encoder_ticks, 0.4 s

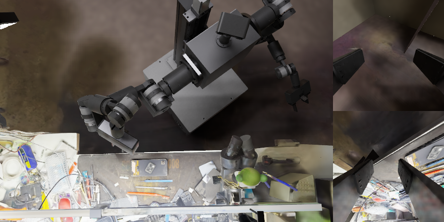R joints 94 27 137 92 110 -132 83, 172 -635 104, 10 -24 -96, 92 38 0, 41. L joints -79 -90 106 -102 19 44 -21, 578 396 -436, 76 -1 -65, -2 -100 -1, 86. Torso joints 342. Base. Head -52 25. Camera 330 -506 1181, -15 11 -98, 60 80 0
3117,2360,3605,3096,3301,541,2995,41,1150,1026,3253,886,2267,2549,1805,86,342,0,0,2048,1456,2332

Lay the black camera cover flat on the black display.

done
